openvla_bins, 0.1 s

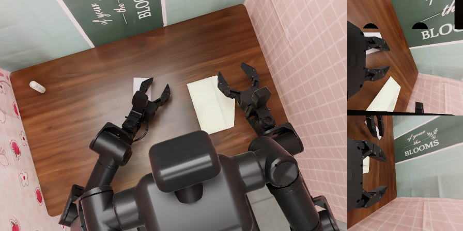R 204 -172 1264, -43 -80 43, 90 -38 20, 90. L -56 -121 1343, 34 -69 64, 91 40 -5, 58. Camera 1353, 0 -15 -99

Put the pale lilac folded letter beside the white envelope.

128 128 128 128 128 128 213 128 128 128 128 128 128 209
